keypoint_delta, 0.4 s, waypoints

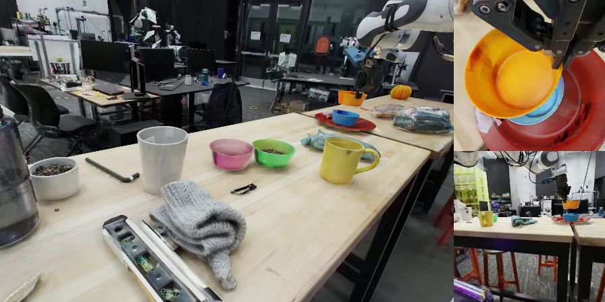R 562 142 1027, 2 95 30, -6 31 -95, 5. Camera 295, 3 39 92, 100 -8 0

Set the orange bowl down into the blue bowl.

R504497510494503491495499499
